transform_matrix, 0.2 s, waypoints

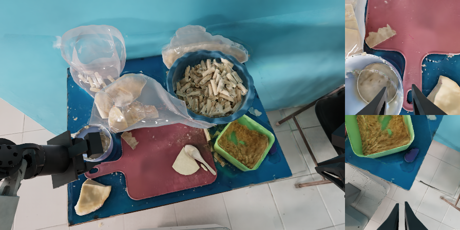R 344 -268 143, 33 22 -92, 55 -83 0, 7. L 403 238 74, 21 -45 -87, -96 -26 -9, 30. Camera 287 66 581, 40 -4 -91, -4 -100 3
right matrix: 0.765 0.554 0.327 0.344 0.510 -0.832 0.216 -0.268 0.392 0.001 -0.920 0.143; gripper: 0.007
left matrix: 0.183 -0.961 0.205 0.403 -0.856 -0.259 -0.448 0.238 0.484 -0.093 -0.870 0.074; gripper: 0.030

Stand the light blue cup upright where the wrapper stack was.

right matrix: 0.765 0.554 0.328 0.345 0.510 -0.832 0.217 -0.268 0.393 0.001 -0.920 0.143
left matrix: 0.185 -0.961 0.204 0.405 -0.854 -0.260 -0.451 0.233 0.487 -0.091 -0.869 0.067
